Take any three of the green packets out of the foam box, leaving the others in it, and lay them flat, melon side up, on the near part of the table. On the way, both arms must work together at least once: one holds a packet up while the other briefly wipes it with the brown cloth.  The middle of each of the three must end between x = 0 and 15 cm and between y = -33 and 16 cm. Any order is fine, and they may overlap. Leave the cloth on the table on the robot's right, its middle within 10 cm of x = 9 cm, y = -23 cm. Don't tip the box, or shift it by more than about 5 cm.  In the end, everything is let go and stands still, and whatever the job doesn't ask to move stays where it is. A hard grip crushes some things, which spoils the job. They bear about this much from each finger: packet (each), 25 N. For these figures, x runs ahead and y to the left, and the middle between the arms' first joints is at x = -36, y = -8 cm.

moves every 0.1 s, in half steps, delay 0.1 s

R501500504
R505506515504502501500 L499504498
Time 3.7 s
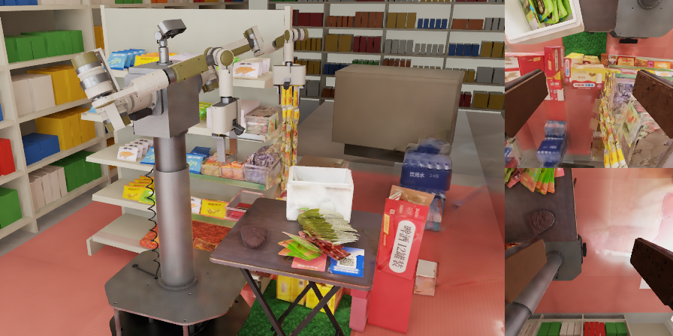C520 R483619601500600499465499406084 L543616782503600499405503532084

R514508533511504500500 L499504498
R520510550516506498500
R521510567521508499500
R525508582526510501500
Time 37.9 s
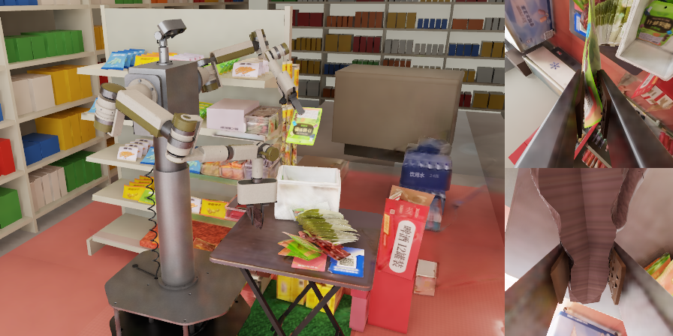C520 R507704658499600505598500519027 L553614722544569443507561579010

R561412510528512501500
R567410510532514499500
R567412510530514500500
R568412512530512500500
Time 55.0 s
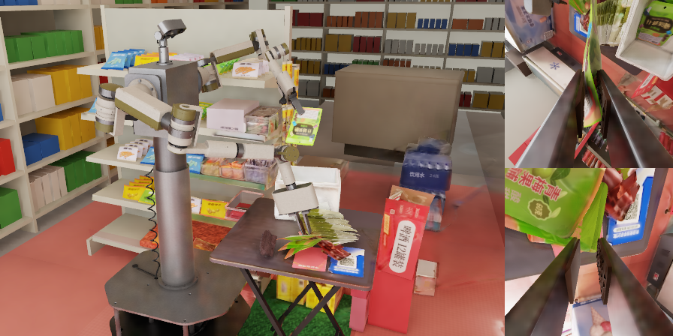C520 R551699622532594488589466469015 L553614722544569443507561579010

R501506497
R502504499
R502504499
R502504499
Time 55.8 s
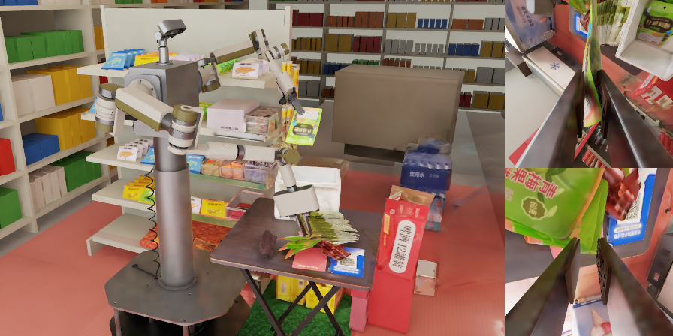C520 R552700622532594488589466469015 L553614722544569443507561579010

R502504499
R502506499
R502506499
R501504497
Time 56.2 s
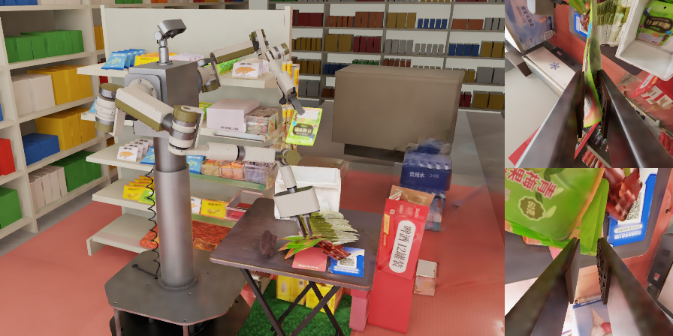C520 R552701621532594488589466469015 L553614722544569443507561579010

R501504497
R502504499
R502504499
R500504500
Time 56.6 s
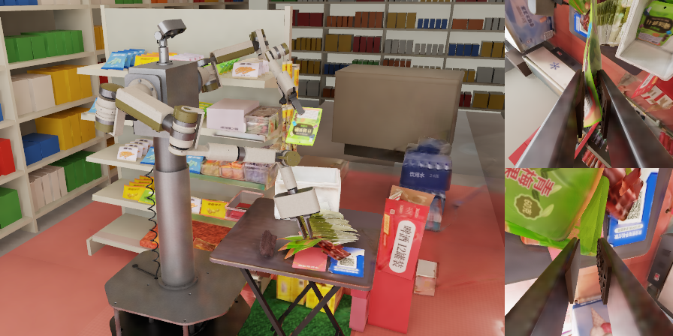C520 R553702621532594488589466469015 L553614722544569443507561579010

R500504500
R502506499
R502506499
R500504500
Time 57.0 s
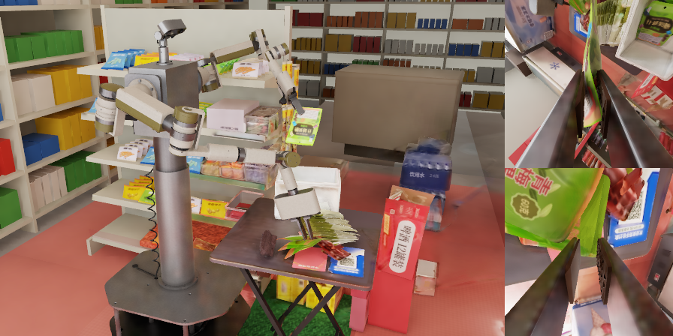C520 R553703621532594488589466469015 L553614722544569443507561579010

R500504500
R502506499
R502506499
R500504500
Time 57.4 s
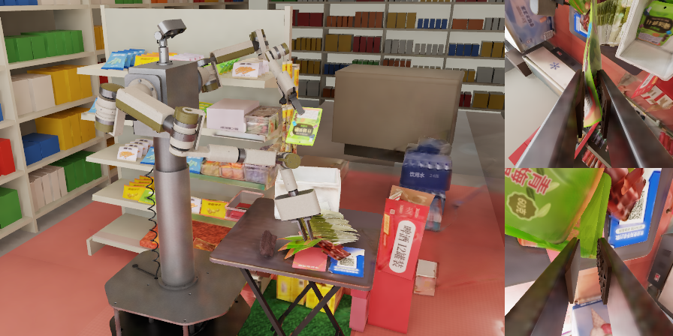C520 R553704621532594488589466469015 L553614722544569443507561579010

R501504497
R502506499
R500506500
R500504500
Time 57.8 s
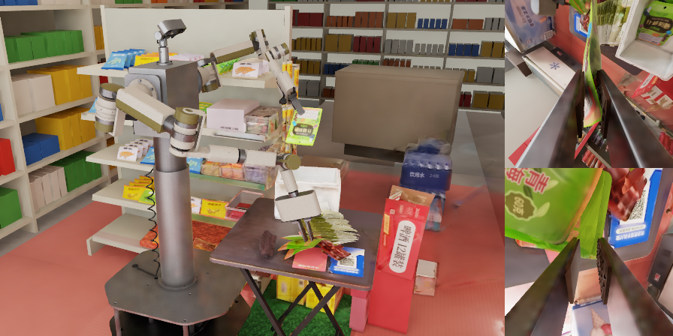C520 R553705621532594488588466469015 L553614722544569443507561579010

R502504499
R502506499
R500506500
R500506500
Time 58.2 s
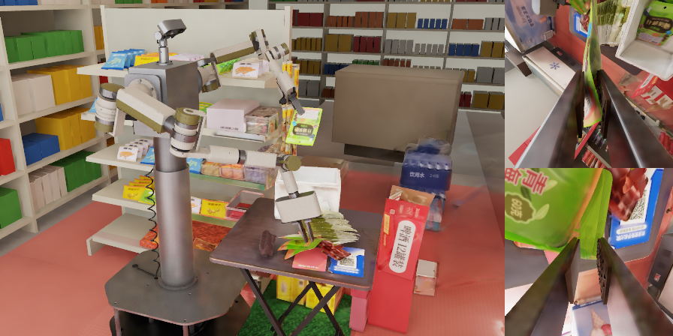C520 R554706620533594488588465469015 L553614722544569443507561579010

R501504497
R501504497
R502504499
R502506499
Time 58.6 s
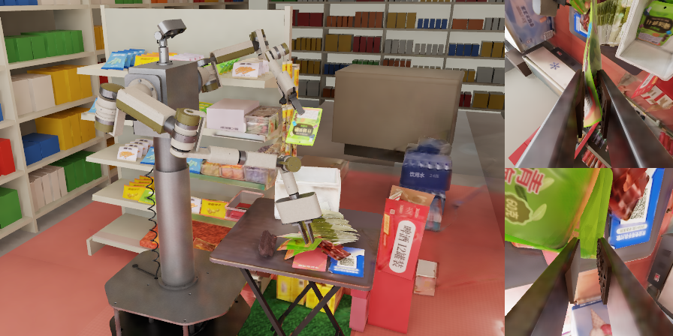C520 R554707620533594488588465469015 L553614722544569443507561579010

R500506500
R500504500
R502504499
R501504497
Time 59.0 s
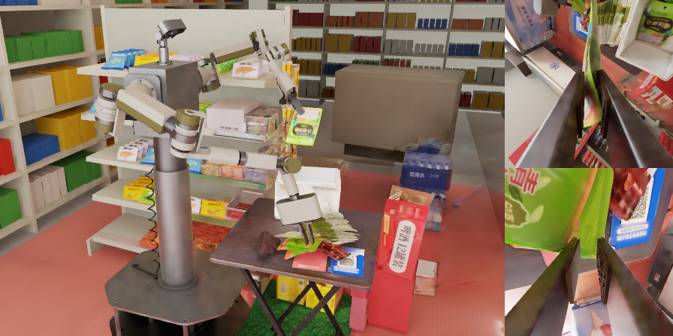C520 R554707620533594488588465469015 L553614722544569443507561579010

R501506497
R502506499
R502504499
R502504499
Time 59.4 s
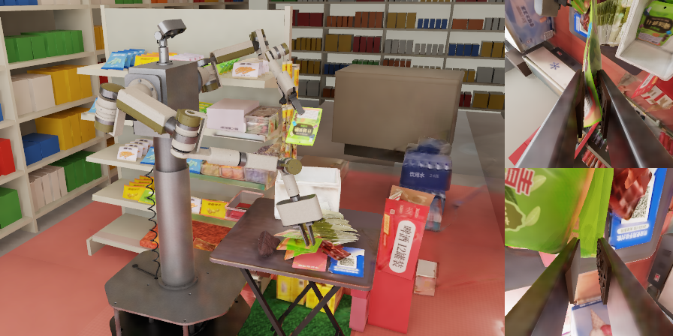C520 R555708619533594488588465469015 L553614722544569443507561579010

R502504499
R502506499
R500506500
R500504500
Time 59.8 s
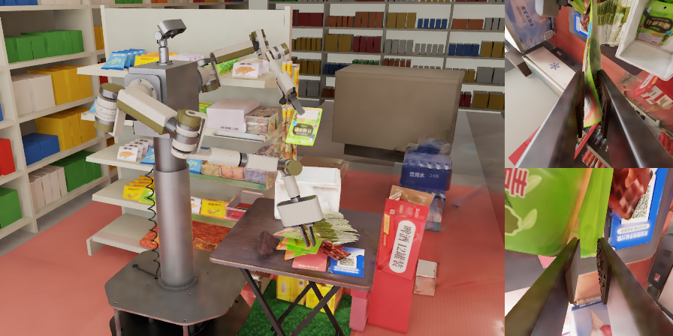C520 R555709619533594488588465469015 L553614722544569443507561579010

R502504499
R501506497
R500504500
R500504500
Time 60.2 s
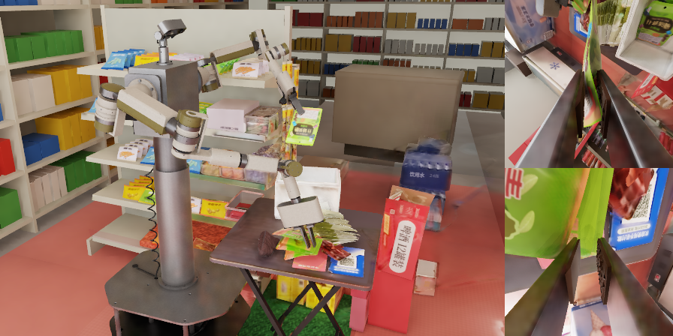C520 R556710619533594488588465469015 L553614722544569443507561579010

R502504499
R502504499
R499506498
R499506498
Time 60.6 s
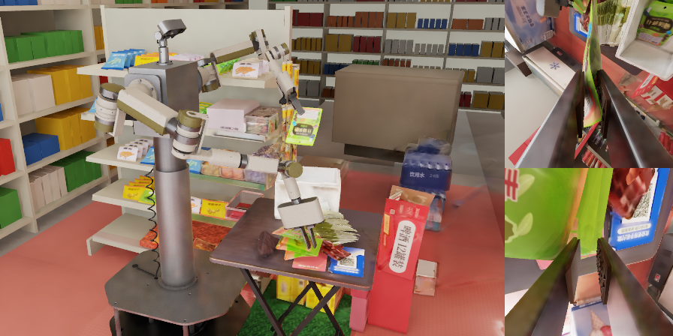C520 R556711618533594488588465469015 L553614722544569443507561579010

R500500500
R500500500
hold
hold
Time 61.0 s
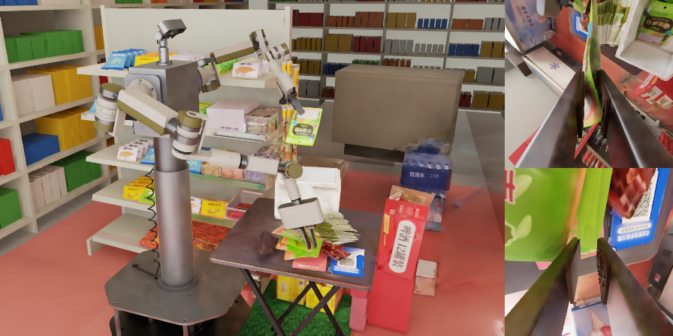C520 R556711618533594488588465469015 L553614722544569443507561579010

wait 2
R499502496
R497502492
R497504492
R497504492
R497502491
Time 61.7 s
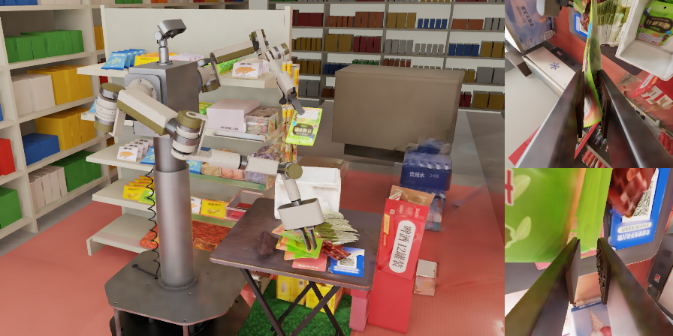C520 R556711617533594488588465469015 L553614722544569443507561579010

R497504491
R498502494
R498502494
R497504492
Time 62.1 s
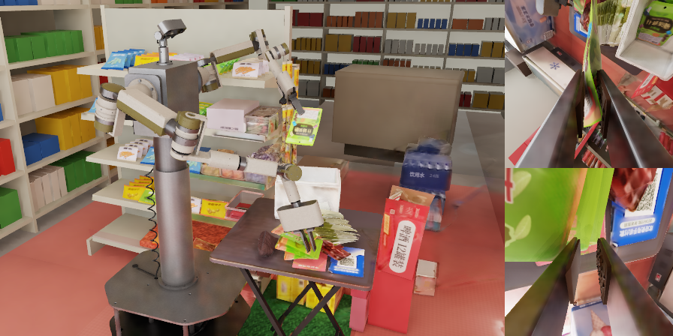C520 R555712615533594488588465469015 L553614722544569443507561579010

R498504494
R499502496
R498502494
R498502494
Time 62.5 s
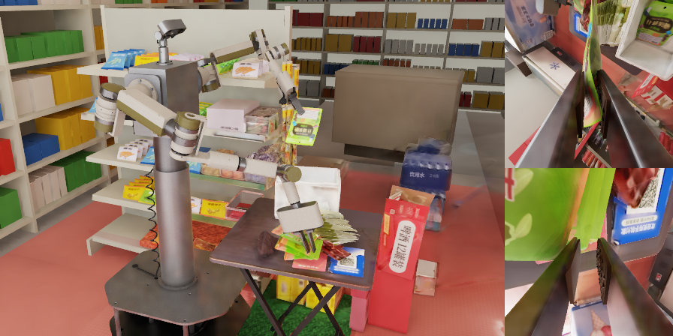C520 R555713614533594488588465469015 L553614722544569443507561579010

R499502496
R501502496
R500502494
R498502494
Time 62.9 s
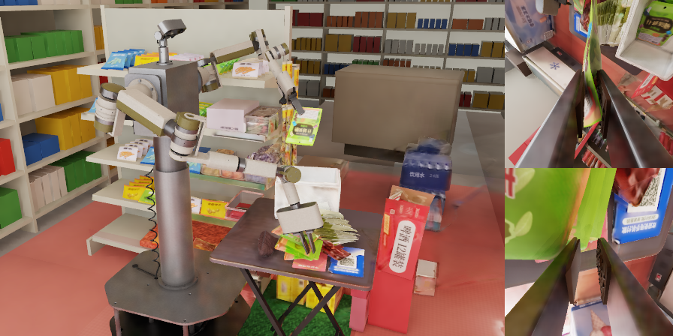C520 R555713614533594488589465469015 L553614722544569443507561579010

R499502496
R499500496
R499500496
R498502494
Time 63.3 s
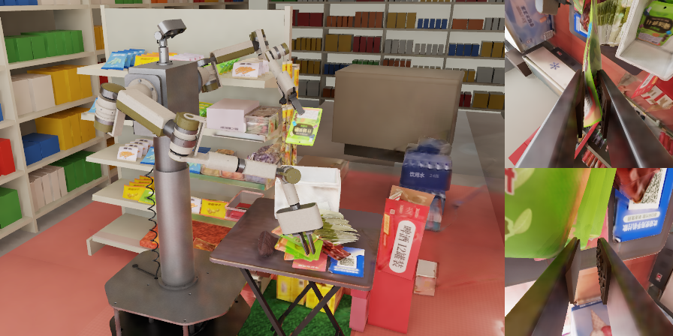C520 R554713613532594488588465469015 L553614722544569443507561579010

R499504496
hold
hold
hold
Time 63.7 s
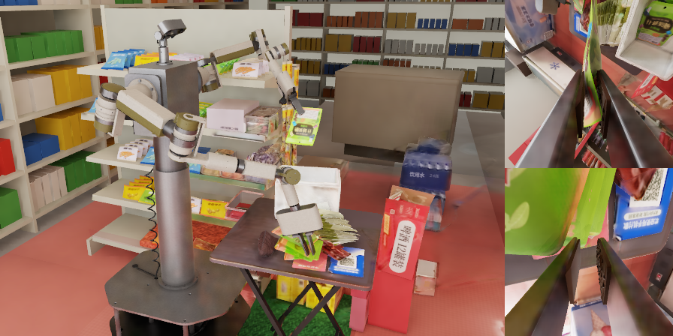C520 R554714612533594488588465469015 L553614722544569443507561579010

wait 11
R502494506
R505488513
R506484517
R507482521
R505480521
R501478521
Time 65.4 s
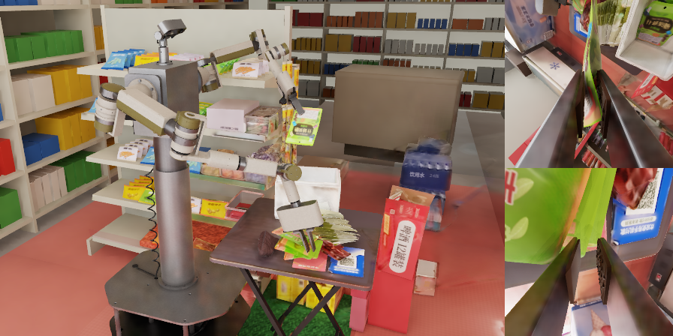C520 R555711615532594488589466469015 L553614722544569443507561579010

R500476519
R500476517
R501470515
R503462514
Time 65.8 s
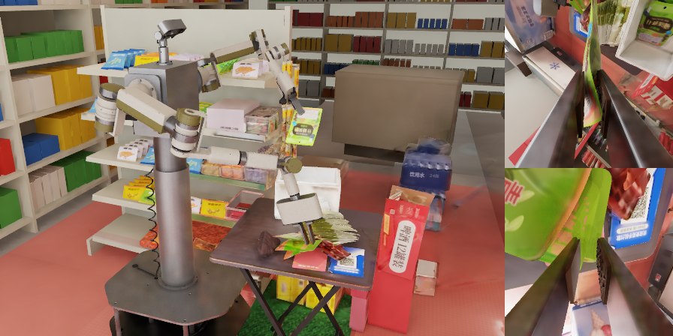C520 R555706620532594488589466469015 L553614722544569443507561579010

R508472510
R512488504
R513494506
R512494504
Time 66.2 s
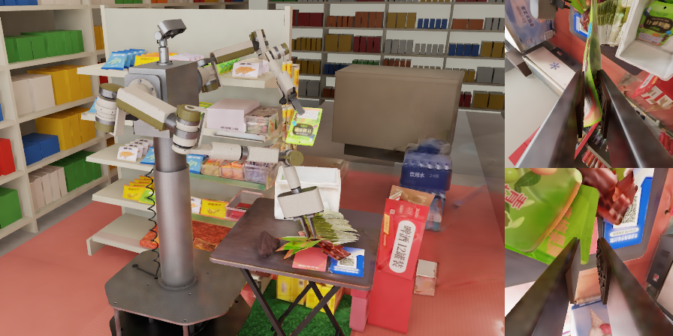C520 R556702622532594489589466469015 L553614722544569443507561579010

R510496503
R508496504
R508496504
R508496504
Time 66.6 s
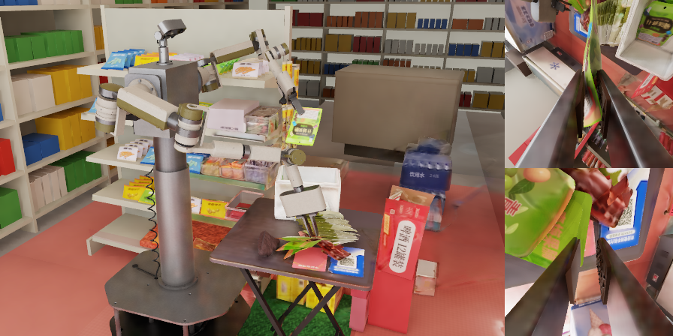C520 R558701623532594489589466469015 L553614722544569443507561579010

R508496504
R505496502
R504496501
R505498502
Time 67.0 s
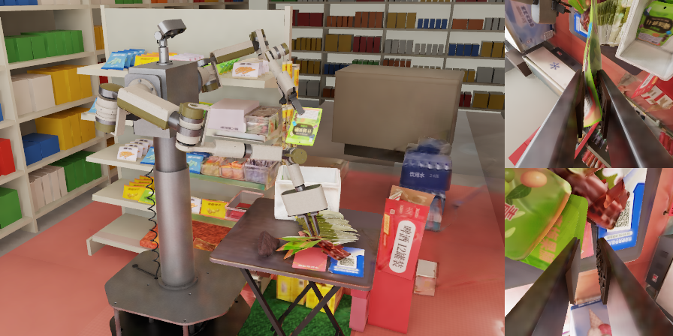C520 R560700623533594489589466469015 L553614722544569443507561579010

R505498502
R505498502
R504498501
R504496501
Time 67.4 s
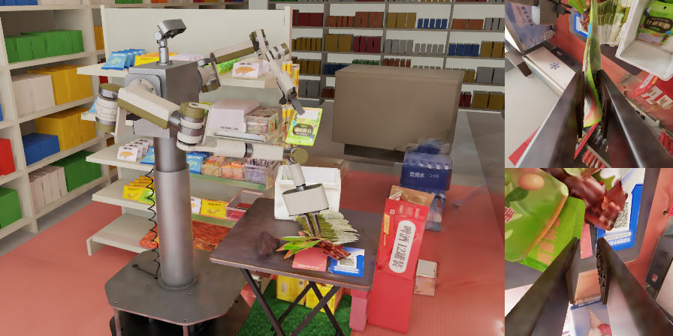C520 R560700624532594488589466469015 L553614722544569443507561579010

R505496502
R505498502
R504498501
R504498501
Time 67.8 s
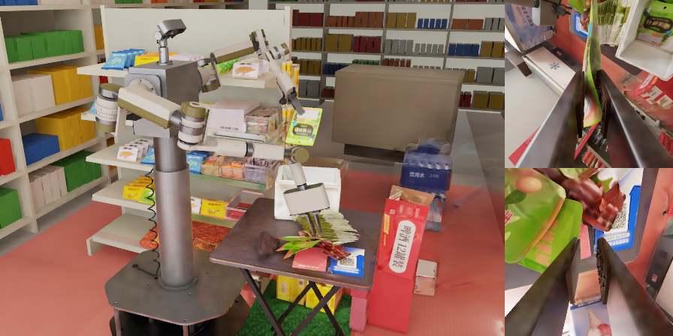C520 R561699624532594488589466469015 L553614722544569443507561579010

R505498502
R503498503
hold
hold
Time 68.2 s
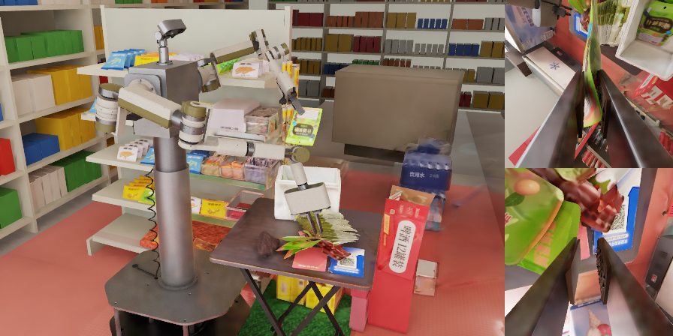C520 R562699624532594488589466469015 L553614722544569443507561579010

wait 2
R504500511509500501495
R508502523518498502495
R511504524518500502500
R509504520513500502500
R507502521513498502500
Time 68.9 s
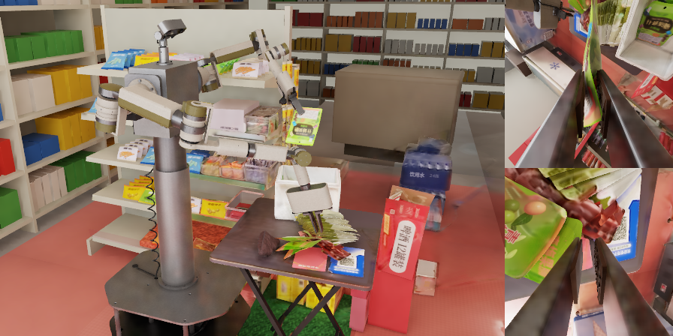C520 R564699628531595499589471466010 L553614722544569443507561579010

R507502521513500502500
R507504519511500502500
R506502517511500500500
R506502517511500500500
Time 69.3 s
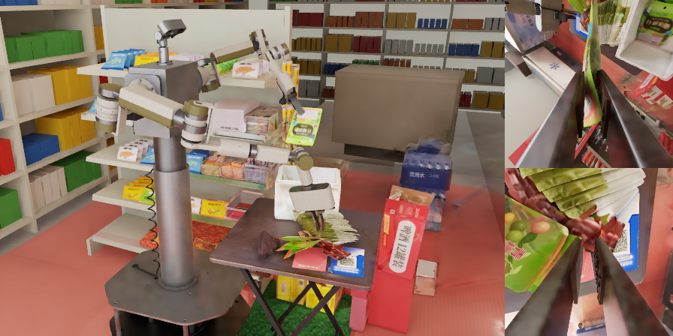C520 R566699633530595508590475464010 L553614722544569443507561579010

R504502511507500502500
R503506508
R503510508502500499500
R503510508504500501500
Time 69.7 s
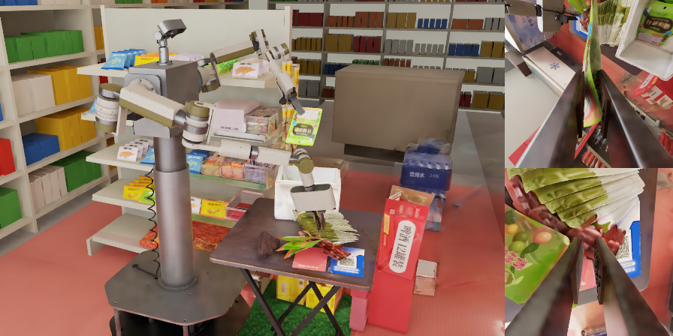C520 R567700635530595512590476463010 L553614722544569443507561579010

R500508506
R500508506
R502508506
R501506504502500499500
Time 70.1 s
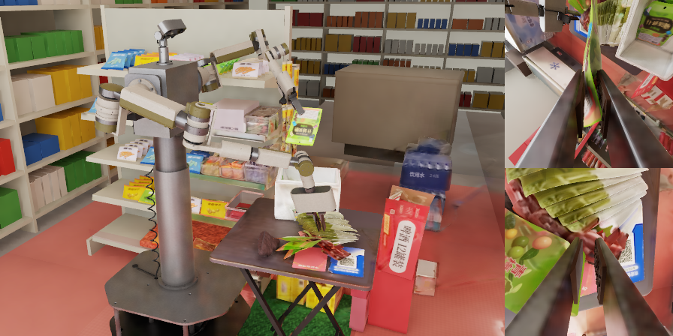C520 R567702636529595514590477463010 L553614722544569443507561579010

R501506504
R501506504
R499506504503498501500
R499504504
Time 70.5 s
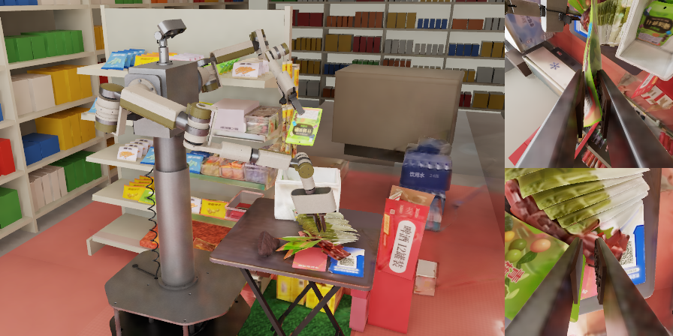C520 R567703637530594515590478463010 L553614722544569443507561579010

R501504502
R501504504
R501504504
R501504504
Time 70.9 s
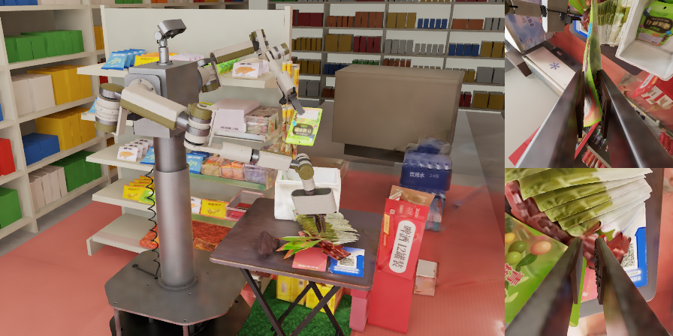C520 R567704637529594516590478463010 L553614722544569443507561579010

R501504504
R499504504502500499500
R499504503
R501504502
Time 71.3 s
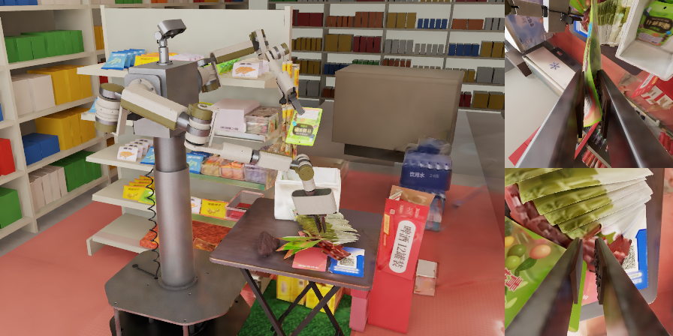C520 R568705638530594516590478463010 L553614722544569443507561579010

R501504502
R501504502
hold
hold
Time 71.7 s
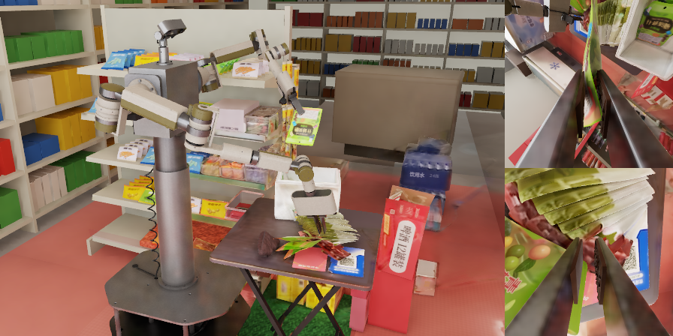C520 R568705638530594517590478463010 L553614722544569443507561579010

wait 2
R500502500
R500504500501500502500
R501504502
R501504502
R500504500
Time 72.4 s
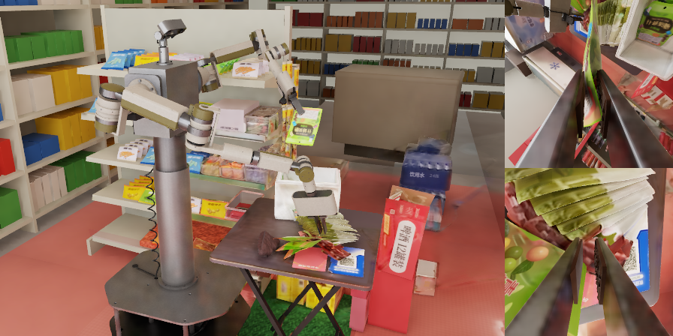C520 R568706639529594517590479463010 L553614722544569443507561579010

R500506500
R500506500
R501504502
R502504499
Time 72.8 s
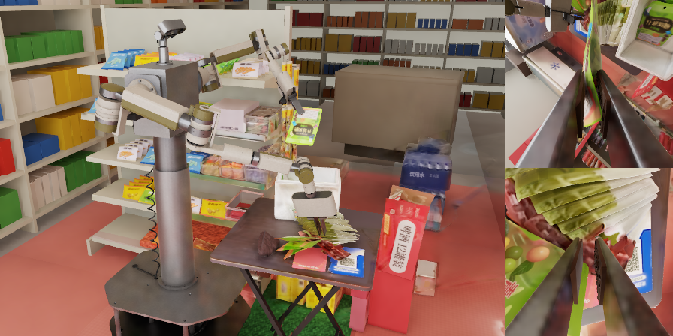C520 R568707639529594517590479463010 L553614722544569443507561579010

R500504500
R500506500
R501506502
R501504502
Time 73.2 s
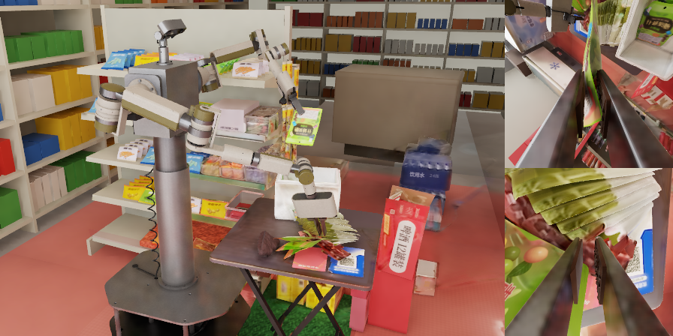C520 R568708639529594517590479463010 L553614722544569443507561579010

R500504500
R500506500
R500506500
R500504500
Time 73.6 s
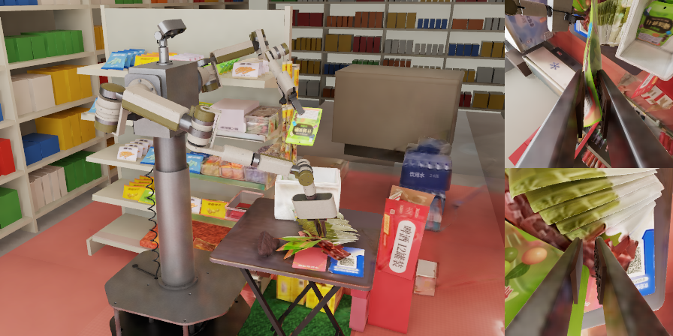C520 R568709639529594517590479463010 L553614722544569443507561579010

R500504500
R500504500
R500504500
R500506500
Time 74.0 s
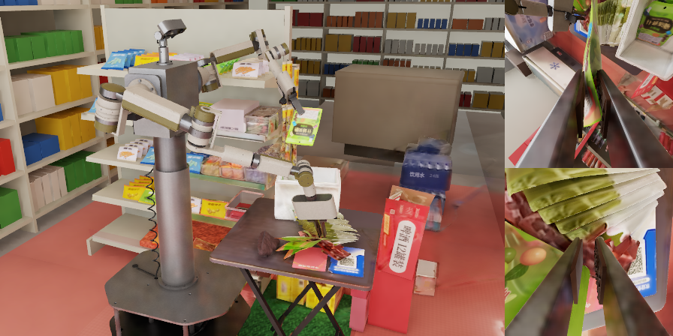C520 R568710639529594517590479463010 L553614722544569443507561579010

R501506502
R501504502
R500504500
R500506500
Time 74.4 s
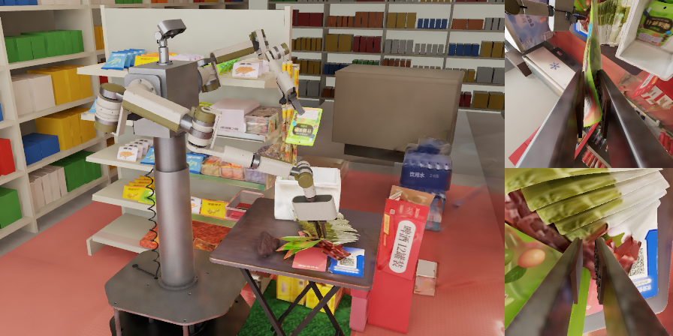C520 R568711639529594517590479463010 L553614722544569443507561579010

R500506500
R500504500
R500504500
R500506500
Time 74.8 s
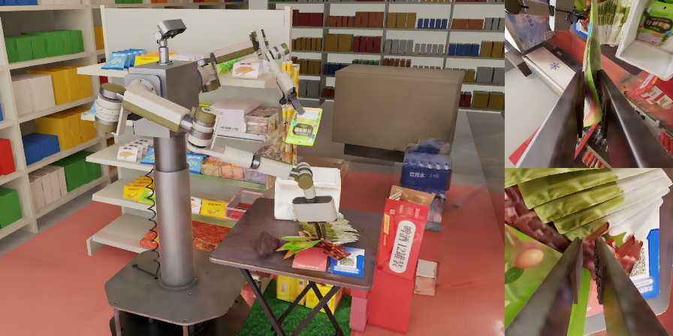C520 R568712639529594517590479463010 L553614722544569443507561579010

R500506500
R498504501
R500504500
R500506500
